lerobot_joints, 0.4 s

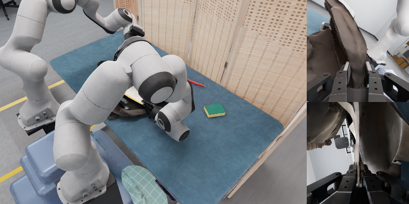R joints -27 38 17 -134 77 109 -116, 425 -84 55, 7 98 -18, -15 -17 -97, 4. L joints 21 42 -16 -92 -42 75 59, 513 125 206, -55 -80 -23, -74 34 58, 25. Camera -67 -737 942, 44 52 -73, 76 -65 0
{"right_j1.pos": -27.2, "right_j2.pos": 37.9, "right_j3.pos": 16.7, "right_j4.pos": -134.4, "right_j5.pos": 76.8, "right_j6.pos": 108.5, "right_j7.pos": -115.8, "right_grip.pos": 4, "left_j1.pos": 21.3, "left_j2.pos": 41.7, "left_j3.pos": -15.9, "left_j4.pos": -92.3, "left_j5.pos": -42.0, "left_j6.pos": 75.0, "left_j7.pos": 58.8, "left_grip.pos": 30}

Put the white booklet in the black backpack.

{"right_j1.pos": -27.9, "right_j2.pos": 37.9, "right_j3.pos": 17.4, "right_j4.pos": -134.6, "right_j5.pos": 77.0, "right_j6.pos": 107.5, "right_j7.pos": -116.4, "right_grip.pos": 0, "left_j1.pos": 21.3, "left_j2.pos": 41.7, "left_j3.pos": -15.9, "left_j4.pos": -92.3, "left_j5.pos": -42.0, "left_j6.pos": 75.0, "left_j7.pos": 58.8, "left_grip.pos": 0}
